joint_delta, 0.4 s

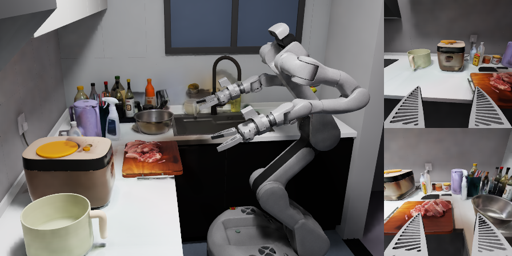R joints -125 4 12 -168 9 -24 6, 362 -267 244, 94 0 -35, -1 -100 -2, 119. L joints 125 -4 -14 -168 -10 24 -6, 360 284 236, 93 3 -36, 3 -100 0, 119. Base. Camera 633 1771 855, -10 -93 -34, -99 11 0

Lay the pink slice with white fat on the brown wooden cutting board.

B519500500
